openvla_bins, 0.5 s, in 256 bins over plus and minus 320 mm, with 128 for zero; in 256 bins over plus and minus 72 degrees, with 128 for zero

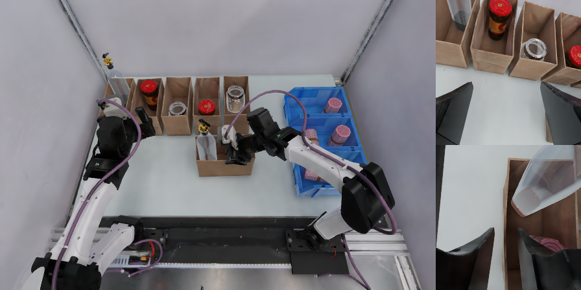R 32 42 888, -81 27 52, -3 -90 44, 31. L -266 -72 849, -5 -66 75, 97 -22 -12, 88. Camera 951, -2 -51 -86

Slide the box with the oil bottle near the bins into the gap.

124 136 142 119 134 125 71 128 128 128 128 128 128 255
